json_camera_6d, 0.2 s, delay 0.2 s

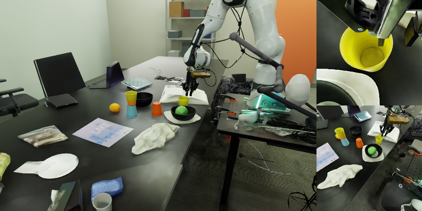R 222 -80 1512, -10 94 33, 90 -6 44, 28. Camera 614, -1 -92 -38
{"arm": {"position": [0.222, -0.080, 1.512], "rotation": [-0.432, -0.336, 0.837, 0.897, -0.057, 0.439], "gripper": 0.028}}

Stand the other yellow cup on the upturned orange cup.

{"arm": {"position": [0.219, -0.061, 1.521], "rotation": [-0.432, -0.335, 0.837, 0.896, -0.054, 0.441], "gripper": 0.028}}
